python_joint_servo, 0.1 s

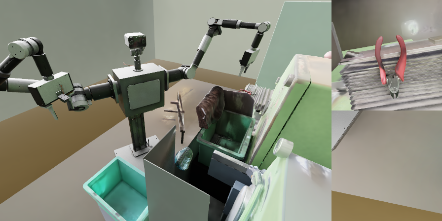R joints 55 29 -3 -108 134 122 18, 291 -452 506, 0 1 -100, 66 -75 -1, 82. L joints -105 52 115 -89 41 -98 2, 363 662 508, -13 -4 -99, -30 95 0, 82. Torso joints 528. Base. Head 0 4. Camera 1051 -337 930, -72 40 -56, 48 88 0
right.servo_j([0.960, 0.506, -0.058, -1.876, 2.339, 2.125, 0.314])
right.gripper.move(0.082)
left.servo_j([-1.827, 0.905, 2.000, -1.556, 0.713, -1.704, 0.036])
left.gripper.move(0.082)
torso.move(0.528)
base.move(0.000, 0.000, 0.000)
head.move(0.000, 0.073)

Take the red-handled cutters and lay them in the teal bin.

base.move(0.009, 0.003, -0.009)
